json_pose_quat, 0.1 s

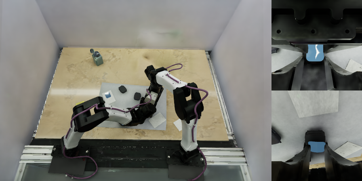R 310 -116 36, -1 0 -100, -37 -93 1, 31. L 286 -103 21, 79 -32 -52, -38 -93 0, 40. Camera -156 -34 966, 50 1 -86, 6 -100 2
{"right": {"position": [0.310, -0.116, 0.036], "rotation": [0.002, 0.982, -0.191, -0.005], "gripper": 0.031}, "left": {"position": [0.286, -0.103, 0.021], "rotation": [0.095, 0.855, -0.166, 0.481], "gripper": 0.040}}

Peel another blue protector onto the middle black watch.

{"right": {"position": [0.312, -0.115, 0.033], "rotation": [0.002, 0.982, -0.191, -0.002], "gripper": 0.028}, "left": {"gripper": 0.036}}
